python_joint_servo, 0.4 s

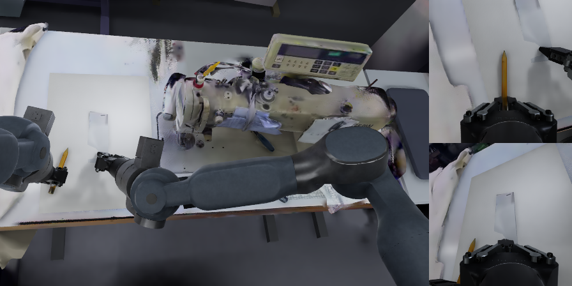R joints -170 -91 101 81 135 25 47, 497 248 11, 57 40 -72, 2 -88 -47, 0. L joints 115 49 -37 -103 -131 22 -7, 426 344 16, 13 -4 -99, -25 -97 0, 10. Camera 146 198 840, 40 -26 -88, -11 -96 24
right.servo_j([-2.961, -1.596, 1.758, 1.415, 2.352, 0.431, 0.815])
right.gripper.move(0.000)
left.servo_j([2.013, 0.857, -0.639, -1.789, -2.287, 0.380, -0.121])
left.gripper.move(0.010)

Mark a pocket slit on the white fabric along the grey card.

left.servo_j([1.974, 0.857, -0.627, -1.805, -2.292, 0.397, -0.118])
left.gripper.move(0.000)
